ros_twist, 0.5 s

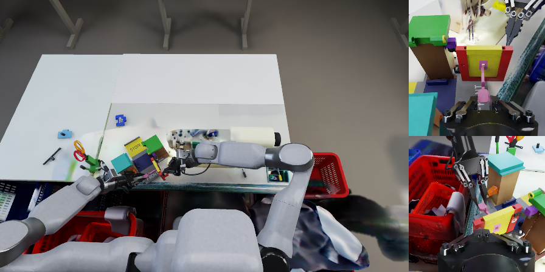R 360 212 121, -13 73 -67, 99 17 0, 0. L 352 313 80, 37 -55 -75, -83 -55 -1, 20. Camera 59 -20 1171, 43 3 -90, 2 -100 -2

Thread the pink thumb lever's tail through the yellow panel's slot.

right_twist: {linear: {x: 0.001, y: 0.000, z: 0.000}, angular: {x: 0.00, y: 0.00, z: 0.00}}
right_gripper: {position: 0.000}
left_twist: {linear: {x: 0.004, y: -0.009, z: -0.002}, angular: {x: 0.00, y: 0.01, z: 0.00}}
left_gripper: {position: 0.000}
